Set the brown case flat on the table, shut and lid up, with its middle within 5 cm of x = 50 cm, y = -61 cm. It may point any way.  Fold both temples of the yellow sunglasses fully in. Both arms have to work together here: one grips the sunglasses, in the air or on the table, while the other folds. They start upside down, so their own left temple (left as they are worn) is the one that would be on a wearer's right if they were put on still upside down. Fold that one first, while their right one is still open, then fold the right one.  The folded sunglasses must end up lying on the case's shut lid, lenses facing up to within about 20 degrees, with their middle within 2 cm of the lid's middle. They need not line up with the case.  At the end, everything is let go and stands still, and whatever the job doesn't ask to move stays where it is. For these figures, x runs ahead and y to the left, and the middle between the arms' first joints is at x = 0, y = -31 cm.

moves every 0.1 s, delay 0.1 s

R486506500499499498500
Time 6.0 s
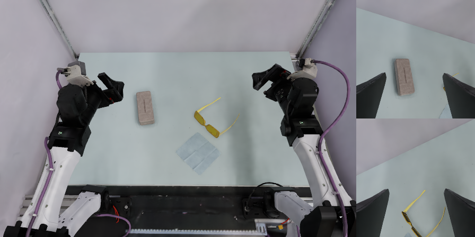C560 R569664387493519598585552496087 L438660380515521597592461494088

R473513499497498496500
R462519499496498494500
R464523500496499493500
R469524501496502492500
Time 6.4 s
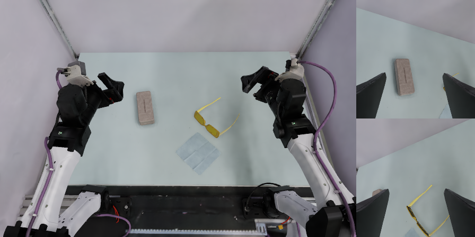C560 R556668386485523596587549501087 L438660380515521597592461494088

R472523502497503491500
R471519503498503491500
R471517504499503491500
R471515505500503492500
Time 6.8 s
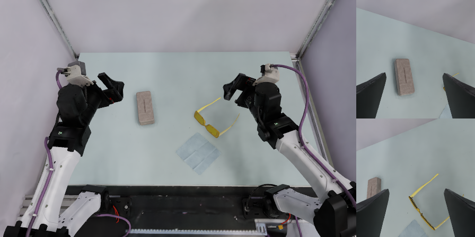C560 R543677385484531594591542502087 L438660380515521597592461494088

R470512505501503492500
R469509506501503493500
R468505507502503494500
R466500509503503495500
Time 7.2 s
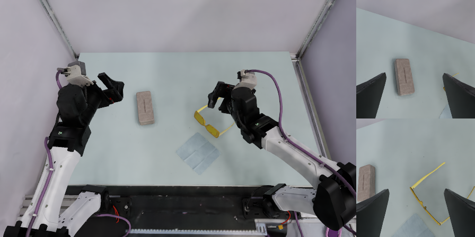C560 R531687384484539591594533502087 L438660380515521597592461494088

R464495510504503496500
R464494510504502497500
R463496509504502497500
R463498509503503497500
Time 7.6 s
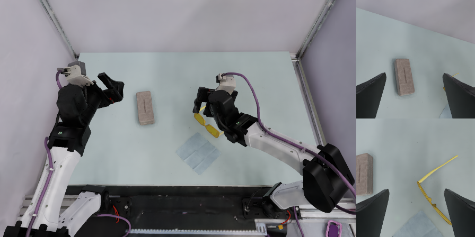C560 R519693384484543589597525505087 L438660380515521597592461494088

R462499509503503498500
R461500508502502498500
R462503507501502497500
R462504507500502496500
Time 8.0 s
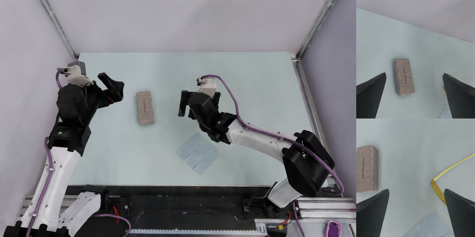C560 R505697384483545588598520508087 L438660380515521597592461494088

R462507505500502496500
R463509504499502495500
R465510503499502494500
R464510504498502494500
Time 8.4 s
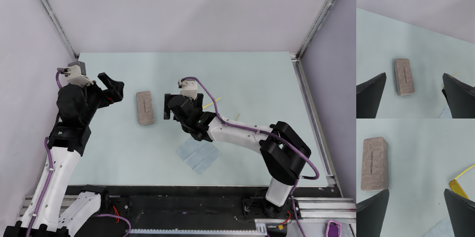C560 R491703384483549586598515511087 L438660380515521597592461494088

R464510503498502494500
R465511503498502494500
R465513502498502493500
R465514502498502493500
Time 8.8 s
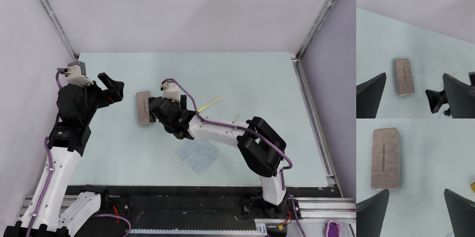C560 R478708385483553583599510514087 L438660380515521597592461494088

R468513502498502493500
R480508501499503494500
R486505501500503494500
R489502502500503495500
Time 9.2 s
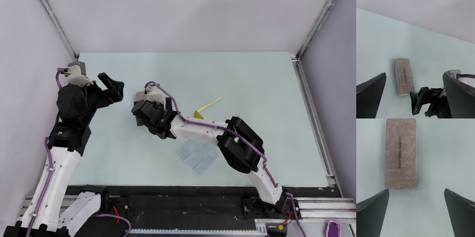C560 R468714384484557581599505516087 L438660380515521597592461494088

R487501504501503496500
R488502503501503496500
R492503502501503496500
R494501502501503497500
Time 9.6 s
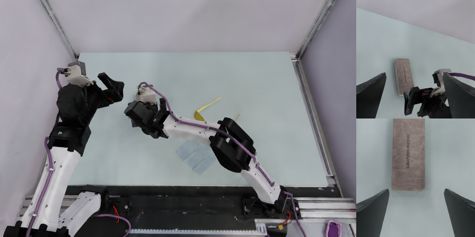C560 R462716384485558580598502517087 L438660380515521597592461494088

R495499502501503497500
R495497503501503498500
R494497503502503498500
R495498502502503498500
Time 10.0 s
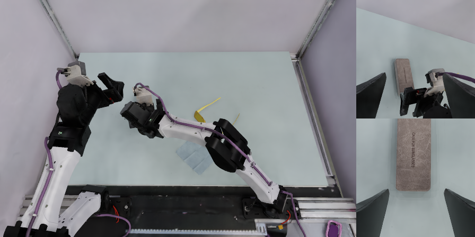C560 R460717384485559579598501518087 L438660380515521597592461494088

R498498502502503498500
R500496503502504498500
R502495503502504499500
R502493504503504500500
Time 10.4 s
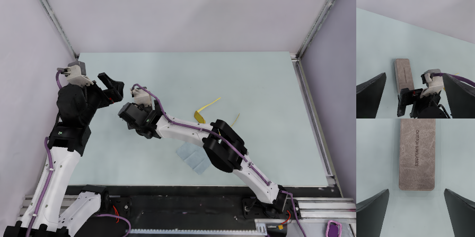C560 R459718384486560578598500518087 L438660380515521597592461494088

R503494504503504499500
R503494504503504499500
R502494503502503499500
R501496502
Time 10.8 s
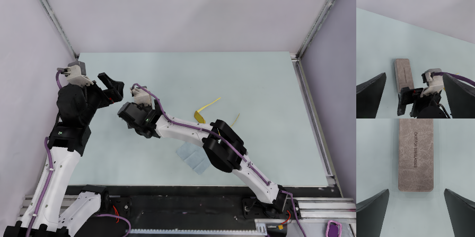C560 R459717385488559580599499516087 L438660380515521597592461494088

hold
hold
hold
hold
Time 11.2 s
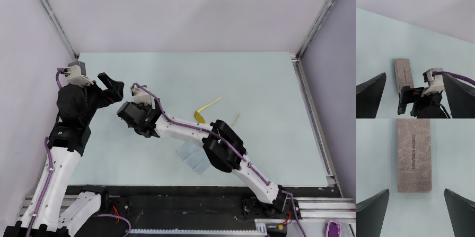C560 R460717385489559580599498515087 L438660380515521597592461494088

hold
R499498500
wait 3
R497511505
R495520509
R494527512
R494522510
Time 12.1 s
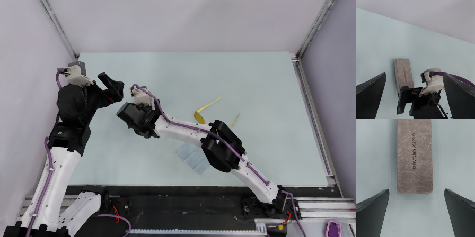C560 R459721385490559580599497515087 L438660380515521597592461494088

R495516511
R495508514502499504500
R494506515502498504500
R496508516501498503500
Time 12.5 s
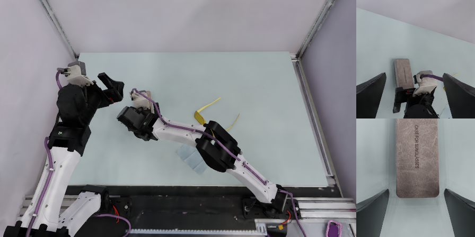C560 R457726387489559580599498515087 L438660380515521597592461494088

R499510513
R499510511
R498508511
R497507511
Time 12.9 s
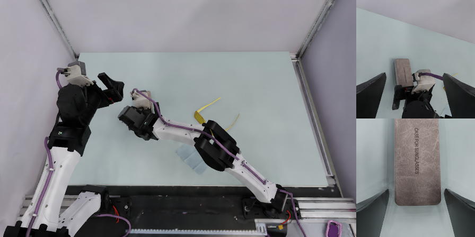C560 R458729388490559580599497515087 L438660380515521597592461494088

R497508512
R497507511
R498504510
R497501509
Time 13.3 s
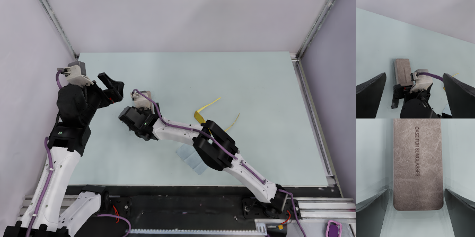C560 R458731389490559580599497515087 L438660380515521597592461494088

R497499508
R498499508
R498500507
R499501506
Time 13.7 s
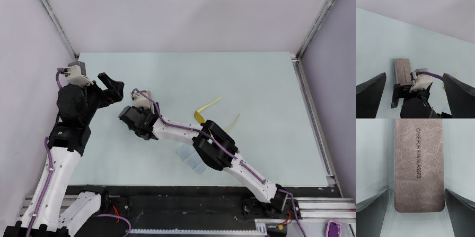C560 R457731390489559580599498515087 L438660380515521597592461494088

R500501504
R499502501
R499502499
R500502498
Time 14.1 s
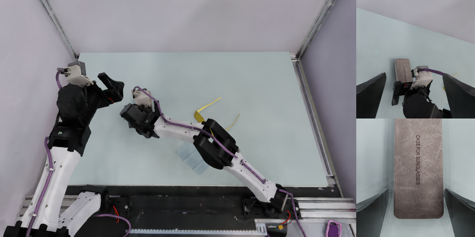C560 R457731392487558580599499516087 L438660380515521597592461494088

R500502498
hold
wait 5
R501501499500501500460
R501501499500501500460
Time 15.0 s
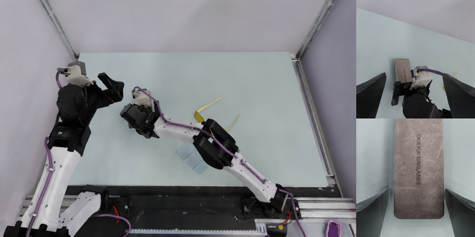C560 R457731392487559580599499516074 L438660380515521597592461494088

R501501499500501500460
R501501499500501500460
R501501500500501500460
R502501500500501500460
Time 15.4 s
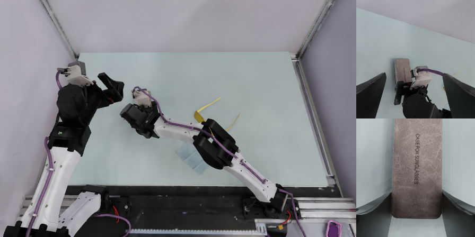C560 R457731392487559580599499516067 L438660380515521597592461494088

hold
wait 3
R503486498 L506503502498503497500
R505471497 L511506504495507494500
R507457495 L516508506493510491500
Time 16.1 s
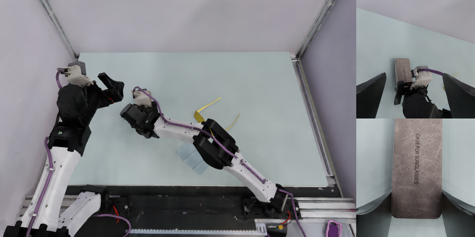C560 R457731392487559580599500516067 L439661381517523596591460494088

R508456495 L515505504494509492500
R515444496501502500490 L516500504495510490500
R519433500502503502490 L518494503497511489500
R522424502504505504490 L519493505496512488500
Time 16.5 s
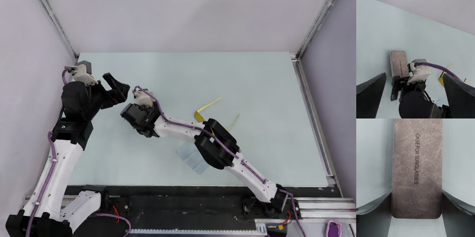C560 R461729389491562578599495515067 L443668382526530592588453490088

R516430503505504505490 L515490504498509490500
R527444508505507505490 L516488504498509490500
R540462512504511503490 L517488504498510489500
R552474515503514502490 L519490506497512488500
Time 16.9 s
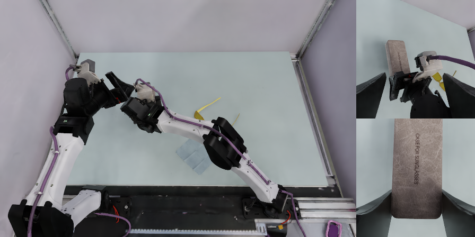C560 R465718389493562578599497512067 L448670383536534587582445487088

R542473516504512503490 L515490505498509490500
R540469517506513504490 L516489505498510490500
R538465516507513505490 L518486505499510489500
R544466515508514505490 L519486507499512488500
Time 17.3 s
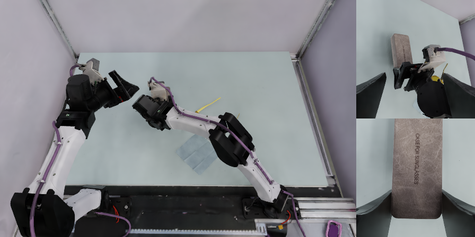C560 R479721391504564577600494501067 L452673384546537581576437485088

R535465515508512506490 L515487506500509490500
R537466518508512506490 L515486507500510490500
R537467519509513506490 L517483507501511489500
R544470518508514505490 L519483509500512487500
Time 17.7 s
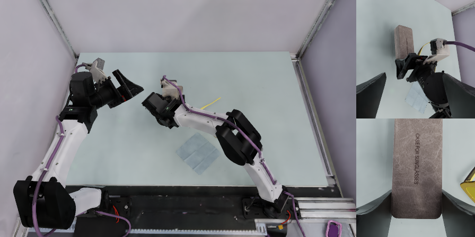C560 R490722393512563576599493490067 L456676385555539574570430484088

R535469516508512505490 L515483508501509489500
R536469517509512505490 L515484507501510489500
R538470517509513505490 L516482508501510489500
R545472516508514504490 L518483510500512488500
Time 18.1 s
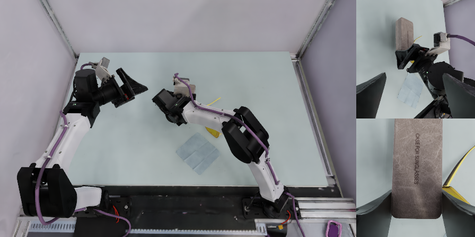C560 R501722396520563575598493479067 L460678386564538566562423484088

R536471516508512504490 L514484508501510490500
R538471517509512504490 L515485507501511489500
R539473515509513503490 L517484506501511488500
R546475515508514503490 L519485508500512487500
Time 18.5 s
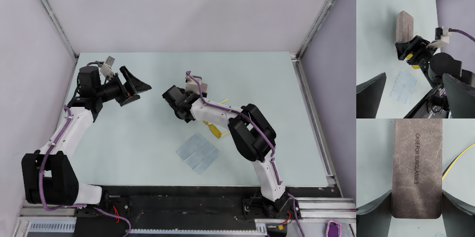C560 R511722398527563573595494470067 L464679388571536560555418485088

R538474515508512503490 L515485507501510490500
R540474515508512502490 L516485506500511489500
R541474514508512502490 L517483506500512489500
R546476514508513502490 L520485507500513487500
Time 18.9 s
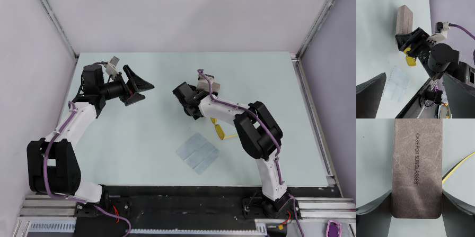C560 R524723401536563569591494458067 L468681390579533552545412487088

R538475513508511502490 L517486505500511490500
R540475514508512501490 L519487503500512489500
R540475514508512501490 L521485503500513488500
R546477514508514501490 L523486505499515487500
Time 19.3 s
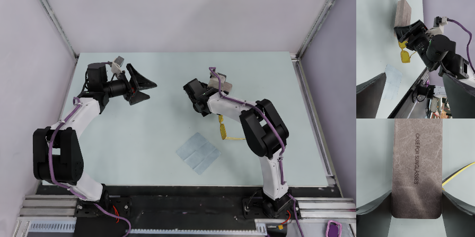C560 R535724403542563565586495449067 L471683392585528544537408489088

R539476512508512501490 L519487503500513489500
R541476513508512500490 L519487502499513489500
R541476512508512500490 L519486501500513489500
R546478513507513500490 L522487503499515487500
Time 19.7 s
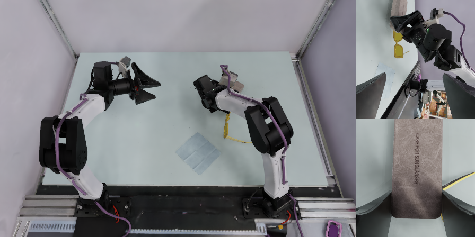C560 R545725405549562561580495441067 L475685393590524536528404492088

R540478511507511499490 L518488502500512490500
R542479511507512499490 L518489502499513489500
R541482511507512499490 L518488502499513488500
R543485511506512499490 L520487503499515487500
